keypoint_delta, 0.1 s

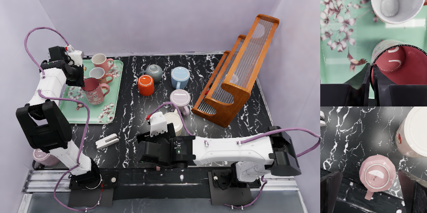R -24 697 245, -30 65 70, 93 6 35, 88. L -381 705 543, 0 82 57, 100 2 -3, 5. Camera 852, -1 86 51, 100 1 0

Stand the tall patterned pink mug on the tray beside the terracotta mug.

R504502500508508503517492505 L501502498495496506505498504
